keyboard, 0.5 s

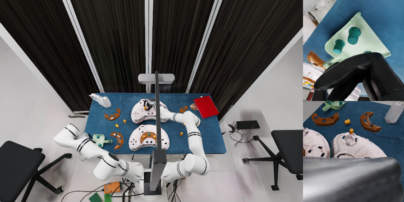R -31 1149 711, -68 70 -21, -32 -3 95, 16, tips -12 96 112, -28 114 139, -35 81 101, -52 80 94, -58 82 63. L -437 1211 445, 49 84 25, -68 19 71, 45, tips 10 87 130, 24 124 147, 29 81 92, 42 77 76, 60 72 74. Camera 1278, 2 83 56, 100 -2 0

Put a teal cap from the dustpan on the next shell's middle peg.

R> x16 L> a4 f7 s16 i1 e1 l2 x4
